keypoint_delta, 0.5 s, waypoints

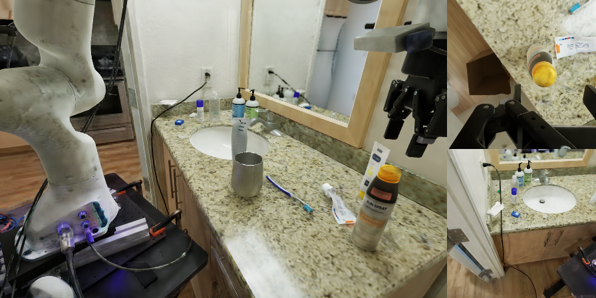R 311 152 348, -1 100 0, 17 0 99, 71. Camera 392, 1 43 90, 100 -2 0

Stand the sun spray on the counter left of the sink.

R501538500500500500501501500
